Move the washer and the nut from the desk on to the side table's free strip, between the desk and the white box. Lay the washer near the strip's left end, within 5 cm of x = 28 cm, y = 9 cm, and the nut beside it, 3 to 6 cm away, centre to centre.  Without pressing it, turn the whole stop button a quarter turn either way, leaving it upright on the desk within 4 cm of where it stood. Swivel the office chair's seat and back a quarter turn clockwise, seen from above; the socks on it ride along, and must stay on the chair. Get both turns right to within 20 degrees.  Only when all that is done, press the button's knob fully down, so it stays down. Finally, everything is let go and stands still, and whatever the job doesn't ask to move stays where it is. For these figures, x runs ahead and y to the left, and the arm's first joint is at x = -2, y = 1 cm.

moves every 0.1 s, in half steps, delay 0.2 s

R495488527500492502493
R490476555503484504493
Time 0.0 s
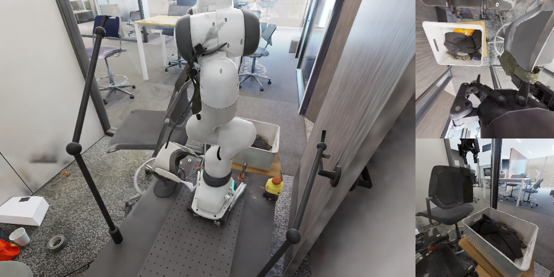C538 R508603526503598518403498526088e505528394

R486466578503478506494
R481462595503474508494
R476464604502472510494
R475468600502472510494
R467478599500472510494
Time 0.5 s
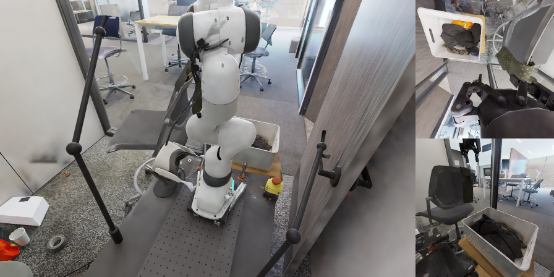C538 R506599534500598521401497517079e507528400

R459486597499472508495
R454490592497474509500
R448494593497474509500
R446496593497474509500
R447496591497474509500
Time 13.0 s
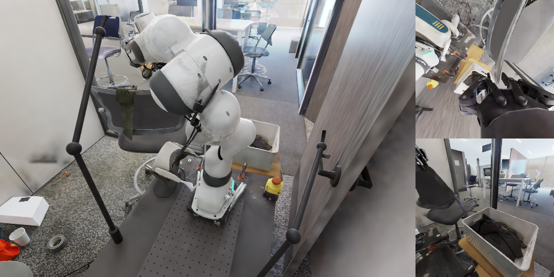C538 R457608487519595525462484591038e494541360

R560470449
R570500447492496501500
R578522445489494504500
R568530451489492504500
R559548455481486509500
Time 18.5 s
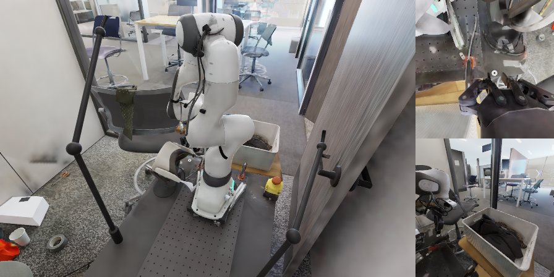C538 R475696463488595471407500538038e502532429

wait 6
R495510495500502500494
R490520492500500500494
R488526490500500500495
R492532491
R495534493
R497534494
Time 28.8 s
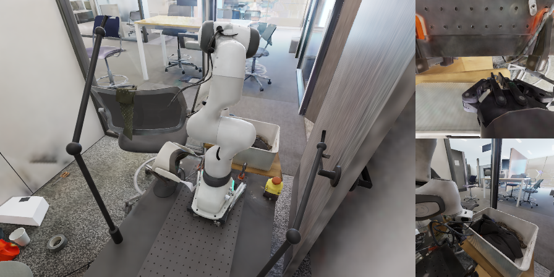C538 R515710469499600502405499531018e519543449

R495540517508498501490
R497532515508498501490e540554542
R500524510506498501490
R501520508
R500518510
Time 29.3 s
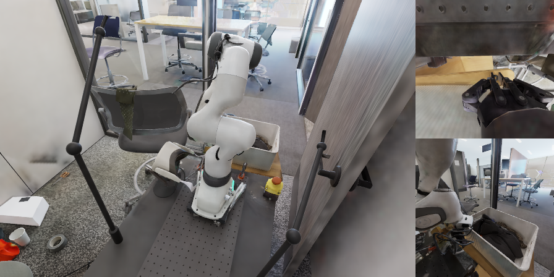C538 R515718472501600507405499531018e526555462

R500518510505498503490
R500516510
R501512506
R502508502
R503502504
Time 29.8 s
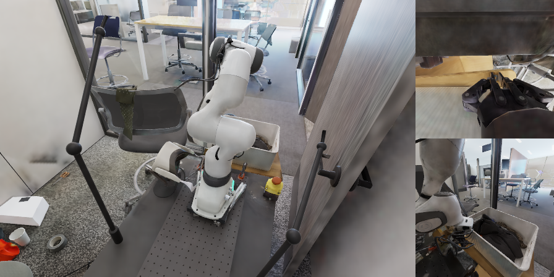C538 R515722473500600509405498531018e529560465

R503500504e506500499
R503498504
R504498501
R504498499
R504498499
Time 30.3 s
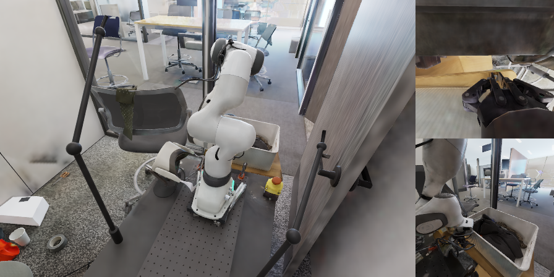C538 R515722473500600509404497529018e530561466

R504498497
R502498498
R502498498
R499498496
R499498496
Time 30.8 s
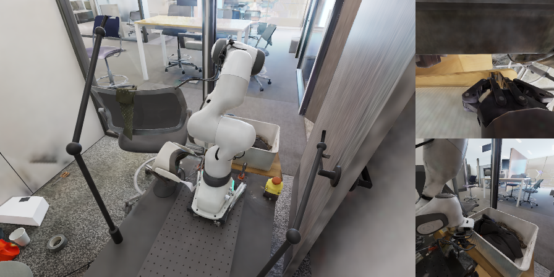C538 R516722474499600510405497530018e530561466

R499498496500500498514
R499498496500500498512
R500498498500500498512
hold
hold
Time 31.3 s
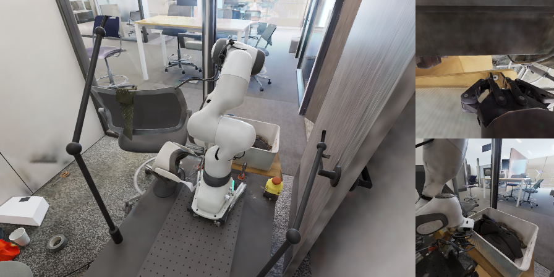C538 R516722473499600509405497530031e530561466

R500496502
R500498502
hold
hold
hold
hold
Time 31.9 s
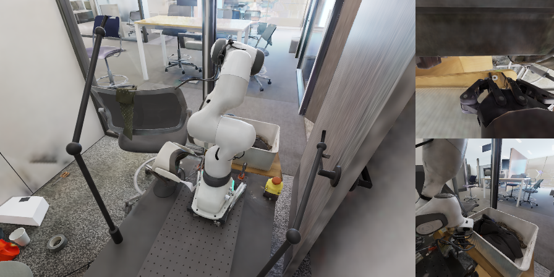C538 R515722473500600509405497530031e530561466

R499470492494500503500
R495442485489500504500
R489400472477500508500
R481362465470498512500
R476330468466496514500
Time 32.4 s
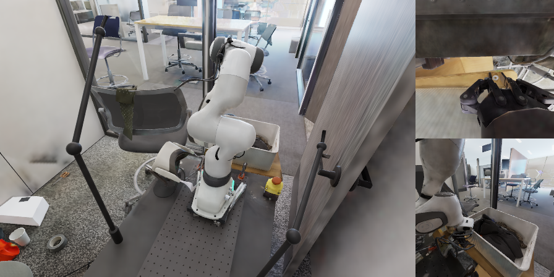C538 R516720471500600506405498532031e527557461

R481352487481494509500
R472338493482496511500e479386236
R461354462474492511500
R463370444469488510500
R462408426470478505500
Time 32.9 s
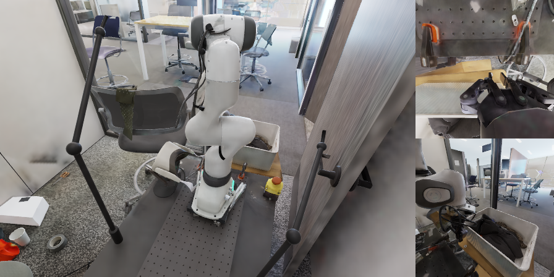C538 R512697468493599485405498530030e512533429

R460444416470468501500
R459472406467460500500
R458488404465456498500
R473494432473466499500
R479500441477468498500
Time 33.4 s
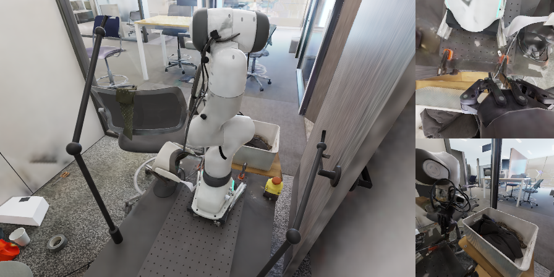C538 R503685454495594466401499514030e514527407

R482504446480470500500
R483506448480472500500
R484516456484478501500
R488522466486486501500
R491526473490490502500
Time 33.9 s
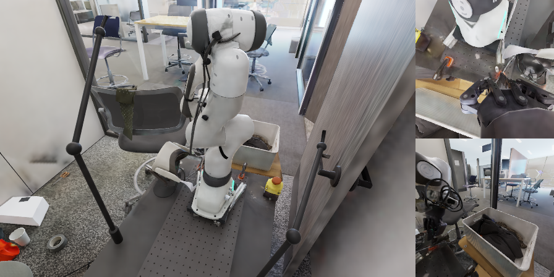C538 R498685444502590456400501498030e512528408

R494526481492492501500
R496526487494494501500
R494526491496494503500
R494526491496494503500
R494526491496494503500
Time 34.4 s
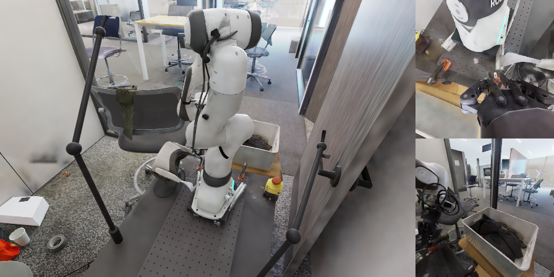C538 R496688440503588453400501495030e510528411

R497524492496494501500
R497518496
R500514498
R498512502
R499510504
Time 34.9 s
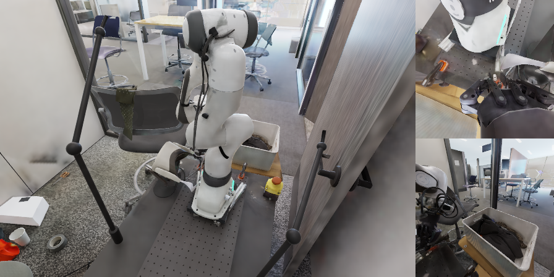C538 R495690438504587452400501494030e509528415

R499510504
R501508504
R501506504
R501504506
R503500506
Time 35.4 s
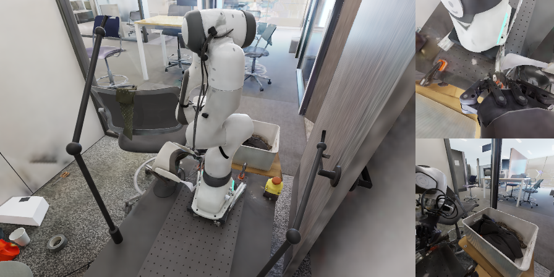C538 R495691438504587451400501492030e508529417

R503500504
hold
hold
hold
hold
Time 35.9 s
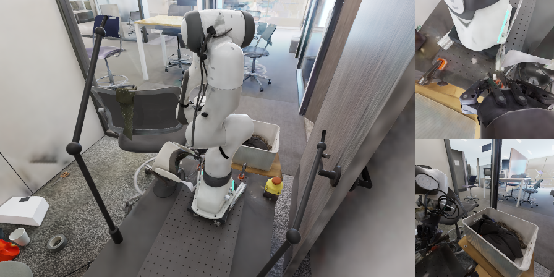C538 R495692439504587451400500492030e507529419

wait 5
R493512495502500500489
R486522492502500500489
R486526492500500500491
R490532490
R494534491
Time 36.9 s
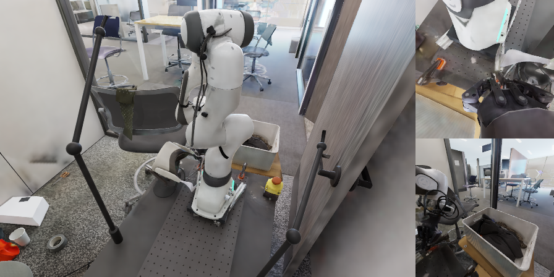C538 R494693438504587452400500493019e507529420

R497530492
R497530494
R495528497
R494522499
R494518501
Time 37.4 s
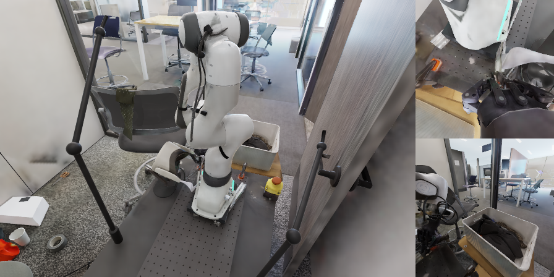C538 R494697437503587451400500493019e505531425

R494518501
R494516503
R494516501
R494516501
R494516501
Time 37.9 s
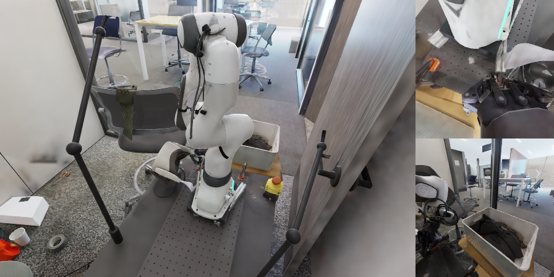C538 R494699437503587451400500493019e503532428

R494512503
R494510503
R494508503
R494508503
R496508501
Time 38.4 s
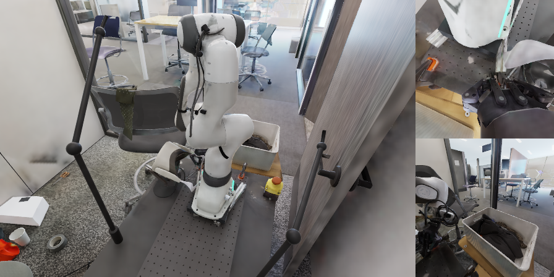C538 R494700437504587451400500493019e503533430

R496506501
R498506500
R500506500
R500500500
hold
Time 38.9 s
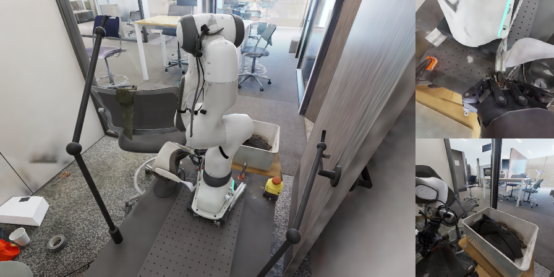C538 R493700437504587451400500492019e502533430

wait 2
R500502498
hold
R500502498502500500481
R500502498502500500481
R502502498502500500483
R504502499502502500490
R504502499502502500490
R504502499502502500490
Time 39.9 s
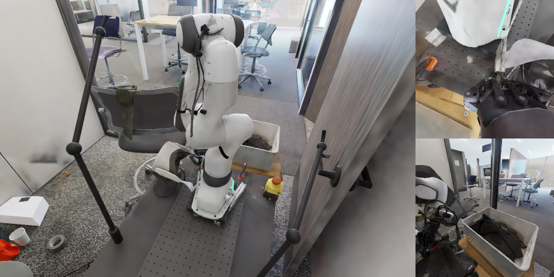C538 R493700436504587451400500492011e502533430

R504502499
R504502499
R504502499
R504502499
R502490500
R502478502
R503460506
R502442510
R502444510
R502450512
R502462512
R502470512
R502474512
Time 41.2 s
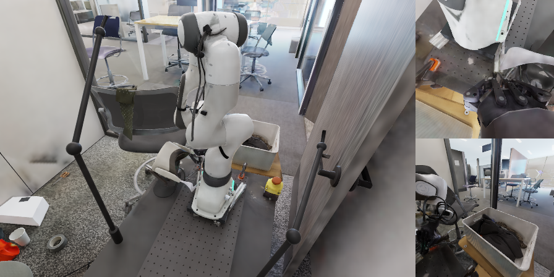C538 R493697436504587451400500492011e504531425

R502474512
R502478512
R502482510
R504488501
R505496495
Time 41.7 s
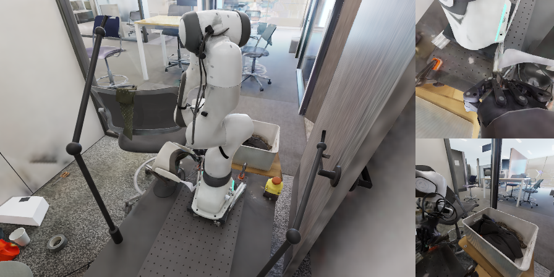C538 R492694439504588452400500492011e505530421

R506504491
R506508489
R504508491
R503506495
R502506500
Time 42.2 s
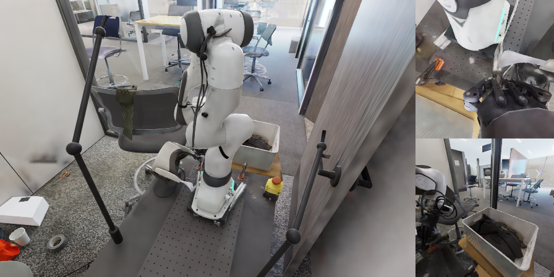C538 R493692438503588452400500493011e507529418

R500506502
R500506502
R498506502
R499504504
R499504506
R497504507
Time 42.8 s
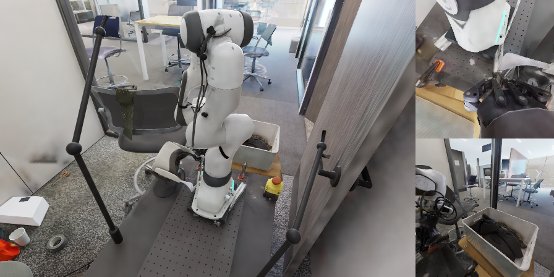C538 R493693437504587451400500493011e506529419

R497502507
R499502504
hold
hold
hold
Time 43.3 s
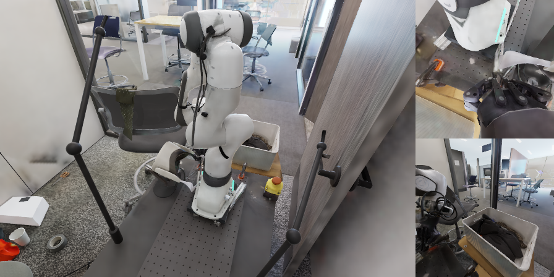C538 R493693438504587452400500493011e506529420

hold
R512484522
R527470546502502500490
R537460558502506500490
R552458562508516501490
R564460560514524499490
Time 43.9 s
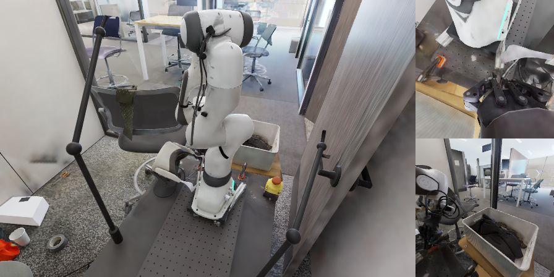C538 R495693442504588453400501492011e507529420

R554464541512524500490
R559468536516528499490
R562472540520532498490
R552478531518528499490
R557482534522532498490
